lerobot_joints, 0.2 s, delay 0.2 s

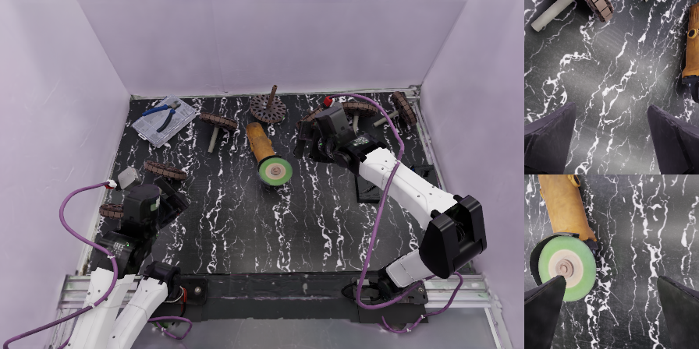R joints 31 86 71 -30 9 32, 351 -100 183, 68 23 -70, 3 -96 -28, 86. L joints -16 29 44 -53 -19 -45, 188 283 197, 81 11 -57, 41 -81 42, 67. Camera -175 19 951, 51 3 -86, 0 -100 -3
{"right_j1.pos": 31.2, "right_j2.pos": 85.8, "right_j3.pos": 71.2, "right_j4.pos": -30.2, "right_j5.pos": 8.8, "right_j6.pos": 32.5, "right_grip.pos": 100, "left_j1.pos": -16.1, "left_j2.pos": 28.8, "left_j3.pos": 43.7, "left_j4.pos": -52.7, "left_j5.pos": -19.4, "left_j6.pos": -45.3, "left_grip.pos": 78}

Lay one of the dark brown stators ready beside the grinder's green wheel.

{"right_j1.pos": 31.4, "right_j2.pos": 125.2, "right_j3.pos": 119.0, "right_j4.pos": -55.3, "right_j5.pos": -7.1, "right_j6.pos": 21.1, "right_grip.pos": 100, "left_j1.pos": 16.9, "left_j2.pos": 29.3, "left_j3.pos": 38.9, "left_j4.pos": -51.5, "left_j5.pos": -16.8, "left_j6.pos": -53.7, "left_grip.pos": 76}
